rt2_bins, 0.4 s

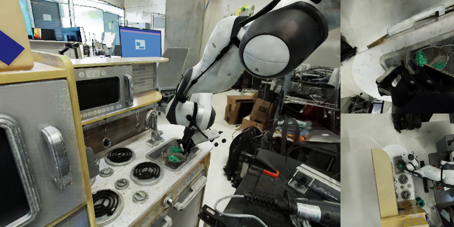R 665 -240 -8, 20 -7 -98, 28 96 -1, 28. Camera 248 398 484, 60 -72 -36, -75 -66 5

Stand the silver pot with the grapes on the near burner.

0 128 128 128 128 128 128 174
